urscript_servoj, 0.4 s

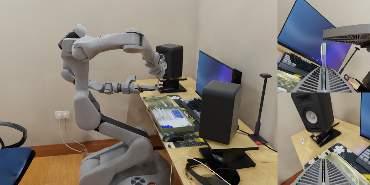R joints 32 -44 -132 -119 111 -5 1, 511 129 234, 30 79 -54, 84 -48 -23, 4. L joints 121 31 19 -124 -47 -18 4, 479 100 157, 95 -32 4, -28 -77 57, 7. Camera 108 -1759 819, 13 93 -34, 99 -13 0
servoj([0.5518, -0.7668, -2.3003, -2.0817, 1.9392, -0.0808, 0.0095]) # right
rq_move(247) # right
servoj([2.1039, 0.5402, 0.3253, -2.1714, -0.8199, -0.3138, 0.0622]) # left
rq_move(240) # left

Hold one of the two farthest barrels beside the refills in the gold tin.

servoj([0.5779, -0.7500, -2.3461, -2.0924, 1.6593, -0.0335, 0.0420]) # right
rq_move(253) # right
rq_move(253) # left
